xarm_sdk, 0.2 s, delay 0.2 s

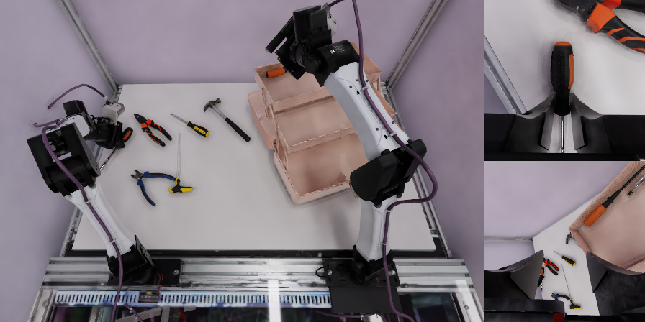R 518 -77 345, 86 16 -49, -23 -72 -65, 68. L 452 489 18, 54 -23 -81, -39 -92 0, 23. Camera -126 11 858, 51 2 -86, 1 -100 -2
right.set_servo_cartesian([517.6, -77.4, 344.7, -126.6, -35.5, -56.0])
right.set_gripper_position(633)
left.set_servo_cartesian([452.5, 488.6, 17.8, 179.9, -36.2, -23.1])
left.set_gripper_position(211)

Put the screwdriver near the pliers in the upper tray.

right.set_servo_cartesian([385.7, -29.6, 352.1, -141.0, -42.1, -2.6])
right.set_gripper_position(652)
left.set_servo_cartesian([450.0, 471.9, 87.9, 186.3, -37.6, -24.2])
left.set_gripper_position(0)
